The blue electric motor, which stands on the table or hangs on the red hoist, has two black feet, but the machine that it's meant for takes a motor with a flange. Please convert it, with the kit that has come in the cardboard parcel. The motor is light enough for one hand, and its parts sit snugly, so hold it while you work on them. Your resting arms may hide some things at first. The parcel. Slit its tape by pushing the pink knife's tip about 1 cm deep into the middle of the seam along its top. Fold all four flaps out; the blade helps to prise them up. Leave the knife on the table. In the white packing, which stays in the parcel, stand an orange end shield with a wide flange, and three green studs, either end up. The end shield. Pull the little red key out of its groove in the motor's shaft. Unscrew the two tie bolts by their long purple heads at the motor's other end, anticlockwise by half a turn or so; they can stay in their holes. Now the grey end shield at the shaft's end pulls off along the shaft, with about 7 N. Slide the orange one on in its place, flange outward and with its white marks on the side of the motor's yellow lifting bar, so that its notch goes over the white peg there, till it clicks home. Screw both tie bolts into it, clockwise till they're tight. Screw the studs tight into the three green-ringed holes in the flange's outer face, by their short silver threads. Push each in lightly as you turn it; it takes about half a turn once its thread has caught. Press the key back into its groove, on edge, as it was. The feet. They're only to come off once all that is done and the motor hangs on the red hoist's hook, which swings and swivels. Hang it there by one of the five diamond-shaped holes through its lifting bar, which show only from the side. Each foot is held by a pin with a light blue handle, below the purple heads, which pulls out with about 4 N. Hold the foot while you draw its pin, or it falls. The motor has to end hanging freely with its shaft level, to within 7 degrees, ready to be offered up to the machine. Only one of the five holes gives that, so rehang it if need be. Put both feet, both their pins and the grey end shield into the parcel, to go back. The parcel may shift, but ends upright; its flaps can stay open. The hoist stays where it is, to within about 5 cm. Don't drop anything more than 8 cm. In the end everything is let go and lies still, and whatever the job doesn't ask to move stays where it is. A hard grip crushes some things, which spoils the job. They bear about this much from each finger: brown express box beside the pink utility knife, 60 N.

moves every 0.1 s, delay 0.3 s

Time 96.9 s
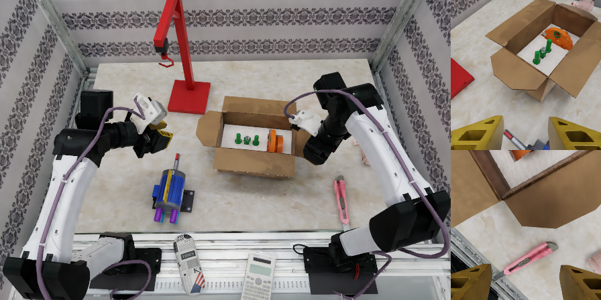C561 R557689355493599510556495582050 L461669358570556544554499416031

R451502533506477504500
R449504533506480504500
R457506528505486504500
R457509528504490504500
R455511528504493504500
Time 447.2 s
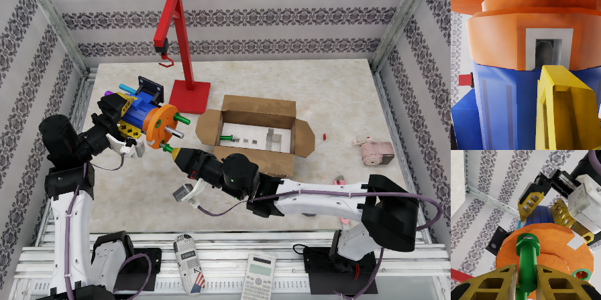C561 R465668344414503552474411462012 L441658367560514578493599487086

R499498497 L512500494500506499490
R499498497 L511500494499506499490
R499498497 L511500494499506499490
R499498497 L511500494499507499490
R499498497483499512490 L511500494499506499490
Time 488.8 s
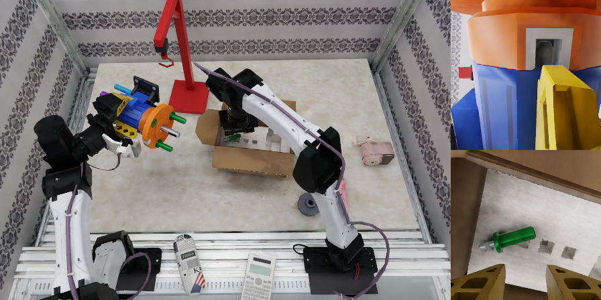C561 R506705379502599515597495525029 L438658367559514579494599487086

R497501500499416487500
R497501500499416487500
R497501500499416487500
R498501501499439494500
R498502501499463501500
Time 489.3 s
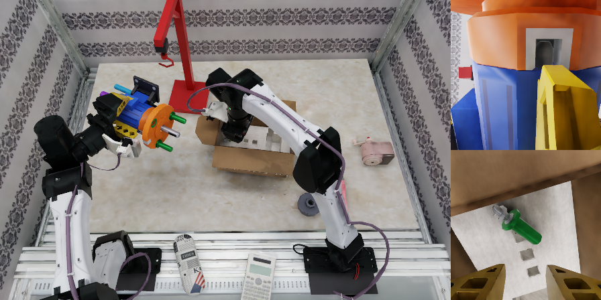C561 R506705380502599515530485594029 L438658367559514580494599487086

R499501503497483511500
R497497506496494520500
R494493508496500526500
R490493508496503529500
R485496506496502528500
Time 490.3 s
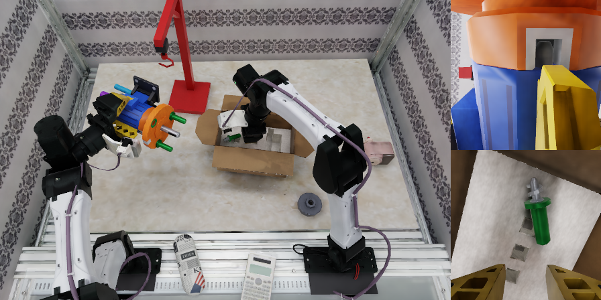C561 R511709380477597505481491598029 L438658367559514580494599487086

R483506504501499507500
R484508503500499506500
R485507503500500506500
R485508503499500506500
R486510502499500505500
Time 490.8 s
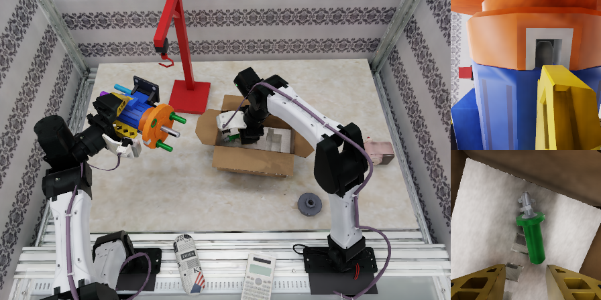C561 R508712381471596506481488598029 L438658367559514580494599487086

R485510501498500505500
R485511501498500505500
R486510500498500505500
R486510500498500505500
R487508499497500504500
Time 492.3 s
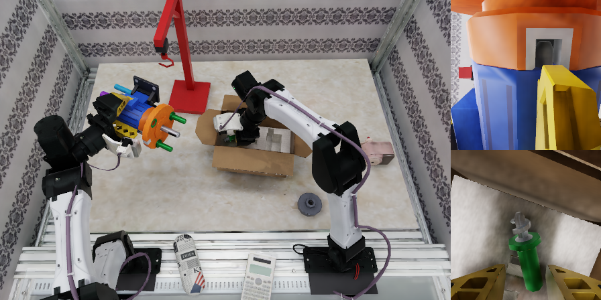C561 R504715382466594505483488598029 L438658367559514580494599487086

hold
R502500499
R502499499
R502499499
R502500499
R502500499
R502500499
R502500500
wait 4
R501499500501500500495
R501499500501500500495
R501499500501499500494
R501499500500499500494
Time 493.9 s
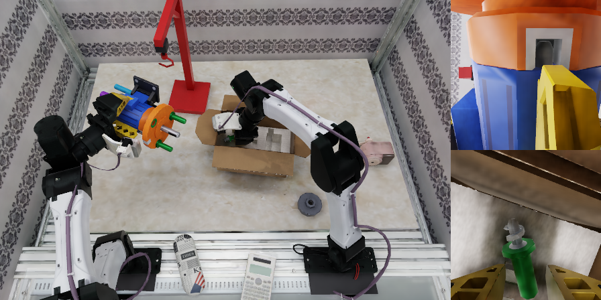C561 R503715382466594506482488598028 L438658367559514580494599487086

R501499499500500500494
R501499500500500500494
R501499500500500500494
R501499500500500500494
R501499500500500500495
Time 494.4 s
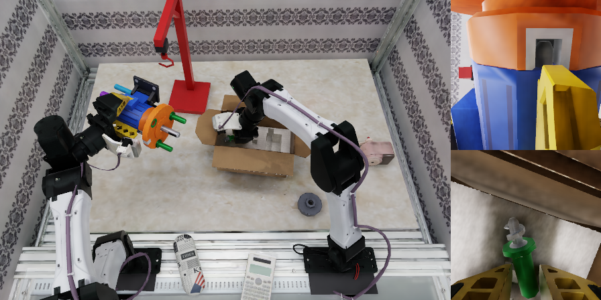C561 R503715383466594506483487598018 L438658367559514580494599487086

R500499500500500500495
R500499500500500500495
R501499500500500500495
R501499499499503501507
R501498499498507501500
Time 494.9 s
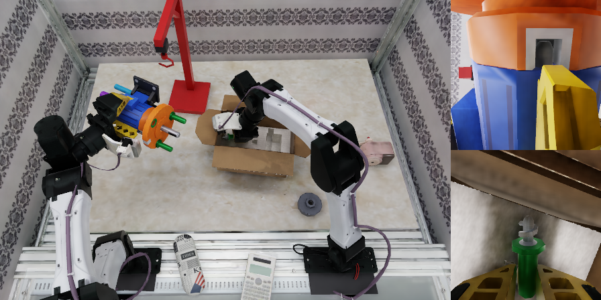C561 R503715383466594506482487598013 L438658367559514580494599487086

R502497498495513501500
R502496497493519502500
R503497495492522502500
R503498494491524502500
R504498494492521502500
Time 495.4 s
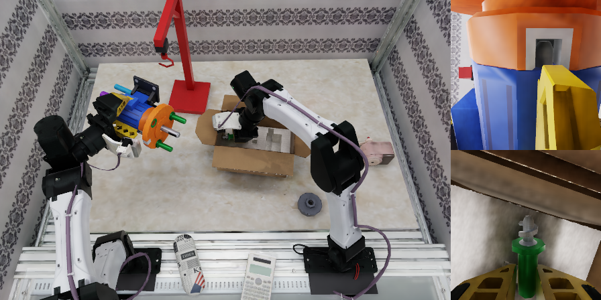C561 R503715383466594506487489599013 L438658367559514580494599487086

R504499494493517501500
R504499494495512501500
R503499494497508501500
R503499494498505501500
R503499495498504500500
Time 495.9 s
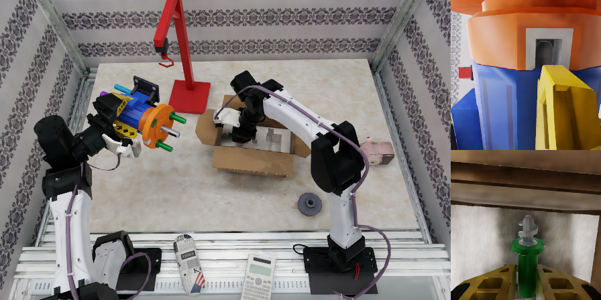C561 R504715383466594506509497600013 L438658367559514580494599487086

R503499495499503500500
R503499496
R502499496
hold
hold
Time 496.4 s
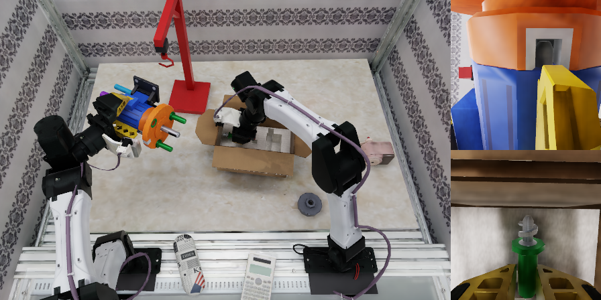C561 R504715382466594506513498599013 L438658367559514580494599487086

hold
hold
R500499500500500500514
R500499500500500500513
R499499500500500500508
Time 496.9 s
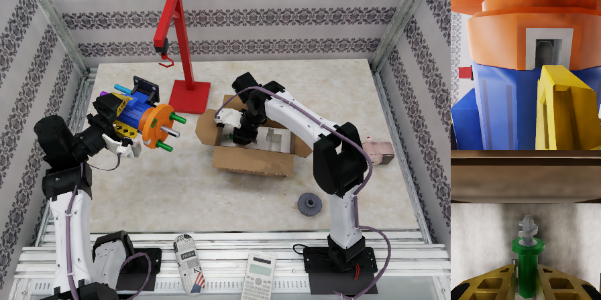C561 R505715381466594506515499599013 L438658367559514580494599487086

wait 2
R499499501
R500498502501500503500
R500497502501500506500
R501496501502500512500
R500495502502499517500
R498494504503499522500
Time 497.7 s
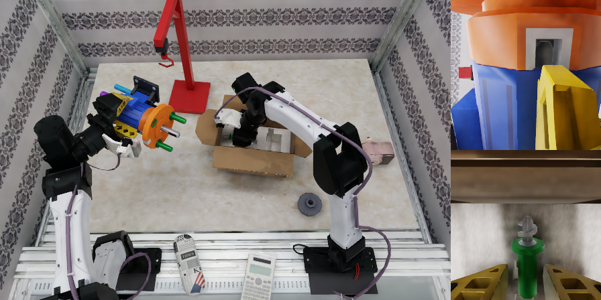C561 R505715380466594506515499599025 L438658367559514580494599487086

R497493509504499524500
R496493510505498525500
R495494510505498526500
R495495510506498526500
R496496510506498526500
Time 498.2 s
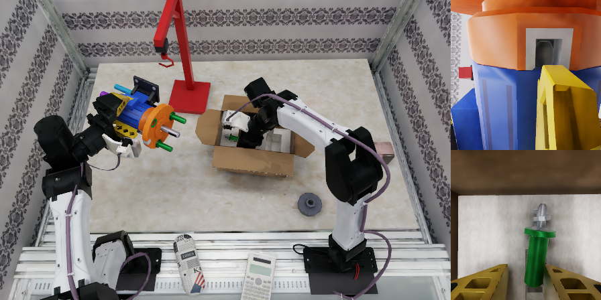C561 R506715378451587507516501599025 L438658367559514580494599487086

R496497511506498522500
R496497511505498518500
R496497510504499513500
R496498508503499509500
R497498507502499506500
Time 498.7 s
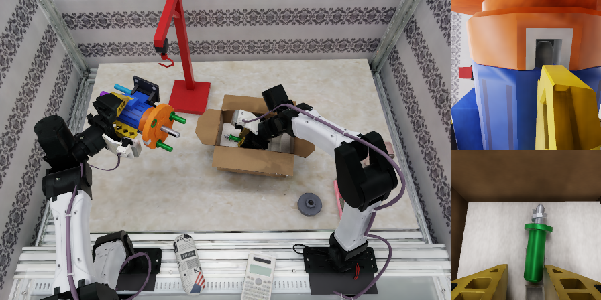C561 R507715378430571510515501599025 L438658367559514580494599487086

R498498506502499505500
R499498506502499505500
R499499505501500504500
R500500504
R499501502
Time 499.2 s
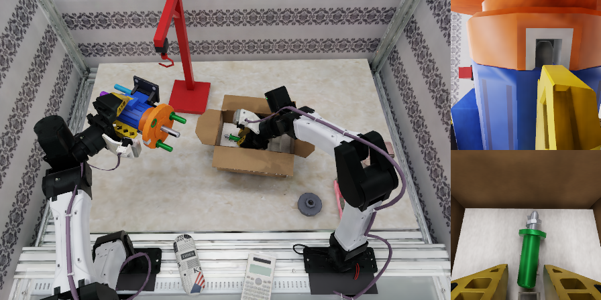C561 R506714380426566511514499599025 L438658367559514580494599487086

R499502500
R500503500
R501504500
R501504500
R501504500
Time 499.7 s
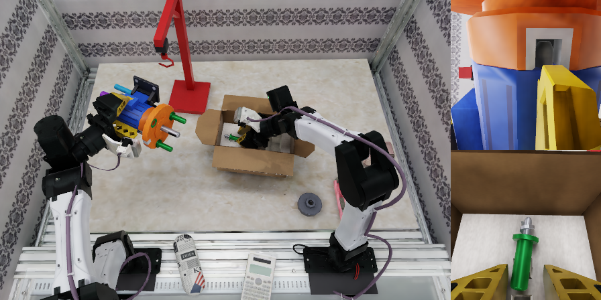C561 R505713381424564512514498599025 L438658367559514580494599487086

R500504500
R500502500
hold
hold
hold
R500501500
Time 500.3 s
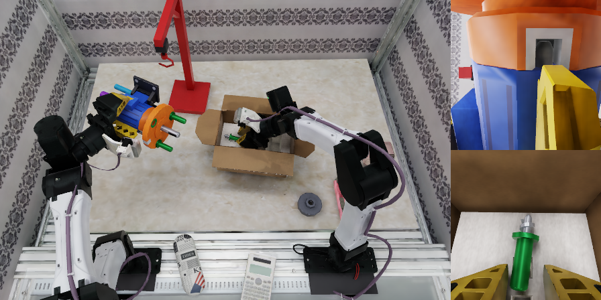C561 R505714381424564511514499599025 L438658367559514580494599487086

R500502500
R500503499500500500495
R500503499500500500495
R500504499500500500495
R500504499
R500503500
R500503500
R500503500
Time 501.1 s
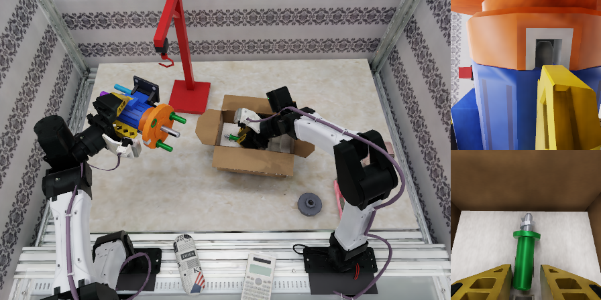C561 R506715380424564511514500599020 L438658367559514580494599487086

R500503500
R500503499
R500503499
R501503499
R501503499
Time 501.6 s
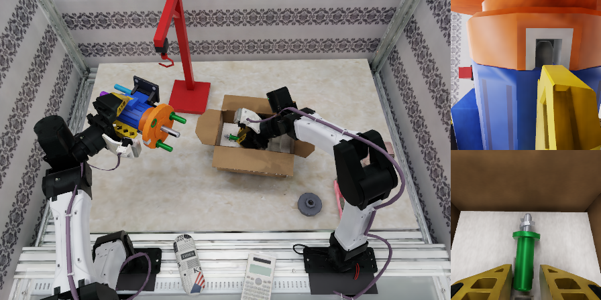C561 R505715381424563512514499599019 L438658367559514580494599487086

R501503499
R501503499
R501503499
R501503499
R501503499
R501502499
R501502499
R501502499
R501502499
R501502499
R501502499
R501502499
R501502499
R501502499
R501502499
R501502499
R501502499
hold
R501500499
R501501499500500499495
R501500499500500499495
R501500500500500499495
R501500500500500499495
R501500501500500499495
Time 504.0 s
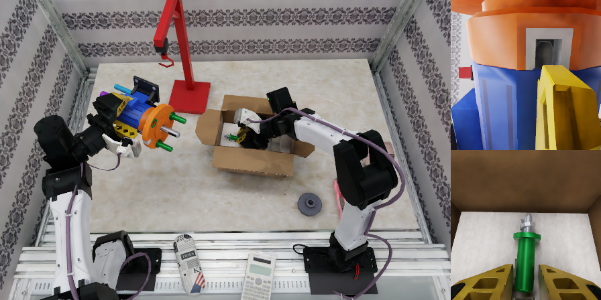C561 R505715380423563511514499599016 L438658367559514580494599487086

R501500501501500499495
R500499502501500499495
R500499502501500499495
R500499502501500499508
R500499502
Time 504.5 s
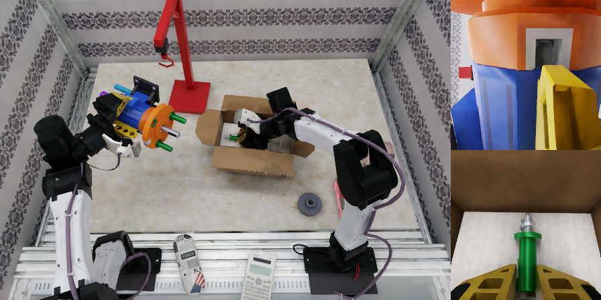C561 R505715380423563510514500599012 L438658367559514580494599487086

R500499502
R500499502
R500499502
R500499502
R500499502
R500499502
R500496502
R501493502
R501487502
R500481502
R500478502
R499475502
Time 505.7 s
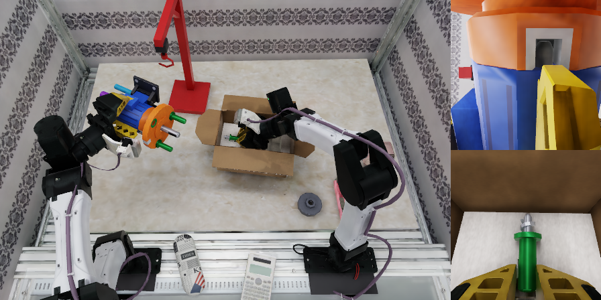C561 R505715380423563510513500599012 L438658367559514580494599487086

R498476502503500502500
R497476503504500503500
R496476503505499503500
R496476503505499503500
R496476503504499503500
